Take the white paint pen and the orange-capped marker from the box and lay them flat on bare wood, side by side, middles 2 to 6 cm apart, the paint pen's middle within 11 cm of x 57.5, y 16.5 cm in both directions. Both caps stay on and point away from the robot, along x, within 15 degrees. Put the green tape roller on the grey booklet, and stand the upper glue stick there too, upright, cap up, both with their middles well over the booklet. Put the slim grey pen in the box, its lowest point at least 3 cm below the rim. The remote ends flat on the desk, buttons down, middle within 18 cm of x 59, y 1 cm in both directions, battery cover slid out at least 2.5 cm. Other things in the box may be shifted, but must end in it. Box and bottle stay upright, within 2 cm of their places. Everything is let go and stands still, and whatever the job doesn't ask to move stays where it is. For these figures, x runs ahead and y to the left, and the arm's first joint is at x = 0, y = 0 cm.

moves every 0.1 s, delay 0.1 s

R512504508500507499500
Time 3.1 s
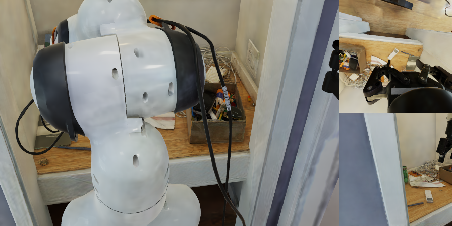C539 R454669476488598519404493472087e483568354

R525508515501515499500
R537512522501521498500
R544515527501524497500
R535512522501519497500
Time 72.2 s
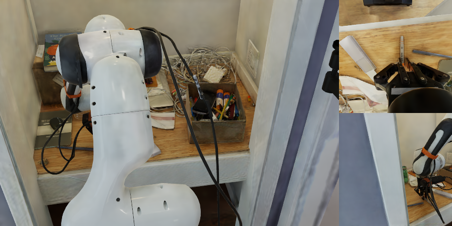C539 R441741509500600495400500493020e468600424

R500486499
R500470499
R511450501500505500500
R522431502500511500500
R538428502500518499500
R550433502500524499500
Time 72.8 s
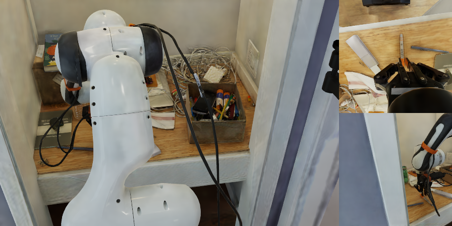C539 R444730513499600497400499499020e470597421

R556444500500528498500
R558453497500530498500
R553460494500529499500
R548463493500528499500
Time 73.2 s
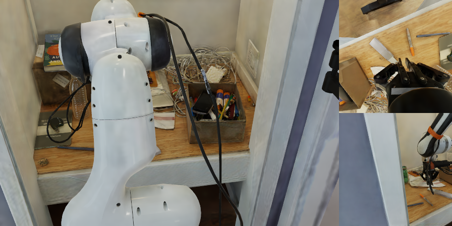C539 R462716518499600500404499529020e474590416

R537468490499523499500
R536469489499523499500
R537469490499525499500
R529474489499520499500
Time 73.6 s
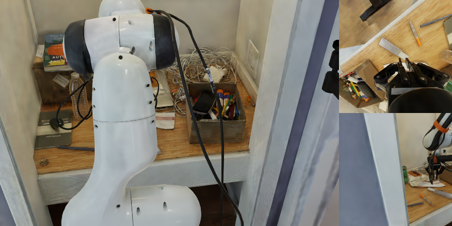C539 R473710519500600501412500548020e477588414

R532475489498522499508
R534475489498524499508
R538476489498528499506
R541476489498530499500
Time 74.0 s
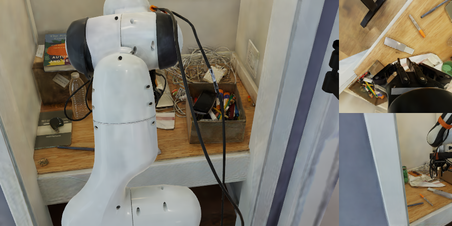C539 R483707519502600501425501566028e478587412

R541477489497531499500
R540479489497531499500
R538481489497531499500
R537484488497531498500
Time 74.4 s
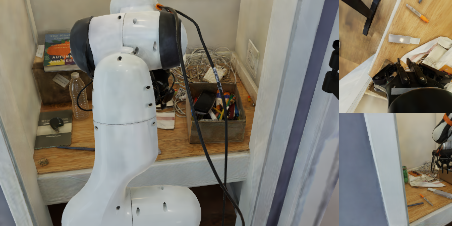C539 R494704518503600499444503583028e480586412

R538486488497531498500
R539488489497531499500
R542491491497531499500
R545494493497532499500
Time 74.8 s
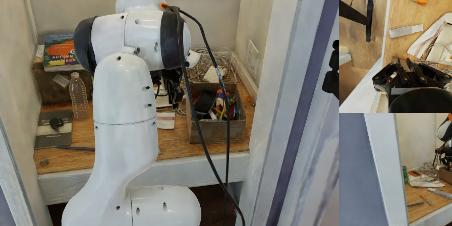C539 R505703516504600497470504595028e482587412

R547499496496531499500
R548503498496529499500
R539503500497523499500
R539505502497521500500
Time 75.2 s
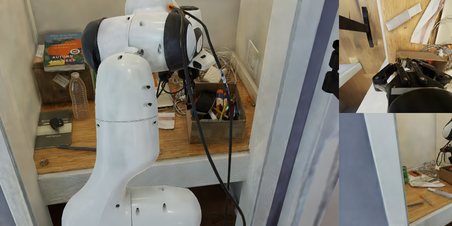C539 R520705516504600494498506600028e485590415

R537506503498519500500
R537505503498518500500
R534504502498516500500
R523501500497512501500
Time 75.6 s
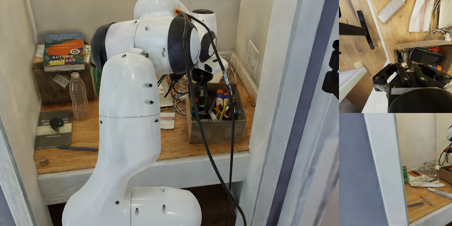C539 R530708517503600494512506599028e488594419

R519499500498511501500
R516498500498510501500
R516498500498510501500
R515497499498509501500
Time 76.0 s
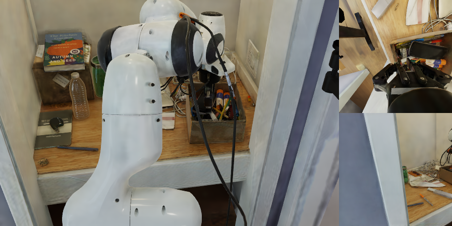C539 R534710518503600493517506598028e489596421

R514497498498508501500
R513497497498508501500
R512496497498508501500
R512496497498507501500
